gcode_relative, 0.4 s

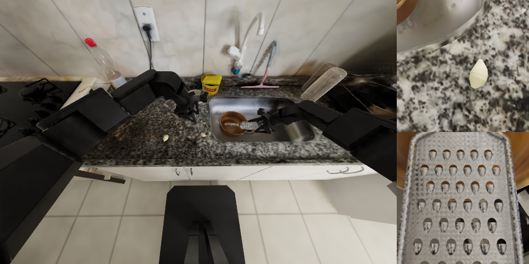R 572 -331 -37, 14 45 -88, 93 -35 -3, 61. L 523 34 130, -12 -48 -87, -97 26 -1, 44. Base. Camera 219 24 520, 50 0 -87, -1 -100 0

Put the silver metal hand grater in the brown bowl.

T1 G91 G1 X-1.0 Y-1.6 Z-1.6 A-0.2 B0.2 C-0.1 S25.7
T2 G91 G1 X0.0 Y0.0 Z0.0 A0.0 B0.0 C0.0 S45.3
